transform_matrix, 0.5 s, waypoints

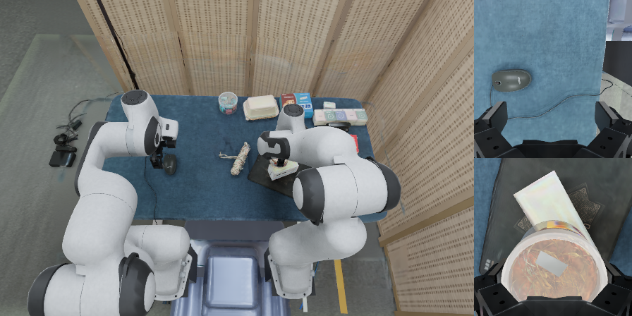R 410 -223 130, -1 0 -100, -99 15 1, 81. L 325 248 297, -2 0 -100, -100 0 2, 85. Camera -167 -13 1210, 47 -2 -88, -2 -100 1
right matrix: -0.150 -0.989 -0.009 0.410 -0.989 0.150 -0.004 -0.223 0.005 0.009 -1.000 0.130; gripper: 0.081
left matrix: -0.001 -1.000 -0.017 0.325 -1.000 0.001 -0.005 0.248 0.005 0.017 -1.000 0.297; gripper: 0.085

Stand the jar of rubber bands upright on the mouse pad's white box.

right matrix: -0.147 -0.989 -0.006 0.401 -0.989 0.147 -0.006 -0.244 0.007 0.005 -1.000 0.119; gripper: 0.041
